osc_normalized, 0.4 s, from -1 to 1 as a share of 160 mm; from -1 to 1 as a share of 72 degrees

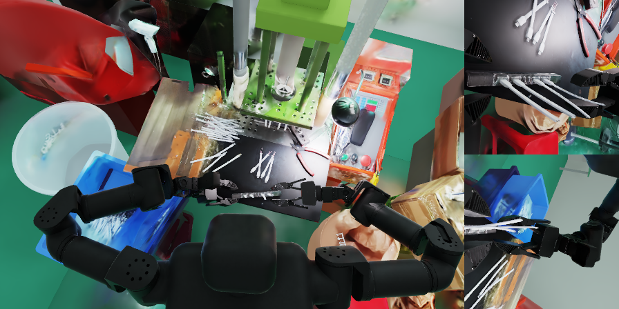R 276 -120 80, 0 99 -16, 96 5 28, 29. L 291 15 31, 4 -77 -64, -100 -5 -1, 37. Camera 2 2 1146, 37 2 -93, 0 -100 -2

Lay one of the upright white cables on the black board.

[-0.003, 0.001, -0.002, 0.000, 0.000, 0.000, 0.39, -0.001, -0.018, -0.026, 0.000, 0.000, 0.000, 0.19]
